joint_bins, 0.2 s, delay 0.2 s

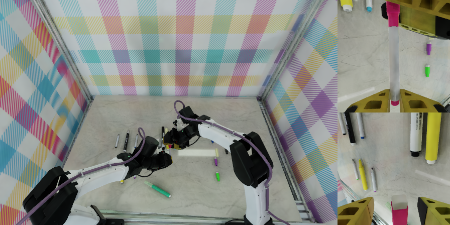R joints 32 119 89 -37 -36 39, 347 27 95, -5 66 -75, 0 -75 -66, 43. L joints -41 84 42 -6 14 -54, 257 27 102, 33 -62 -71, 1 -75 66, 9. Camera -80 4 868, 63 3 -77, 3 -100 -2

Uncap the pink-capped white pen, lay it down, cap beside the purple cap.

128 128 128 128 128 128 119 128 128 128 128 128 128 0
